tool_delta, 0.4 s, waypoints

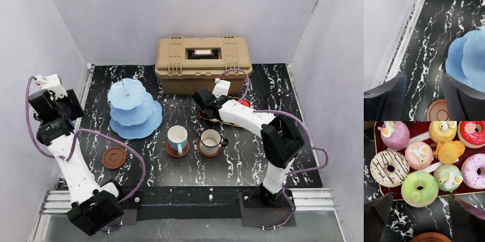R 133 844 556, 30 66 69, 93 -4 -37, 76. L -426 667 457, -28 49 83, 94 -1 33, 49. Camera 947, -2 86 51, 100 3 0

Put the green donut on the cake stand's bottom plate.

R496496504503497501501 L506500499498501501501
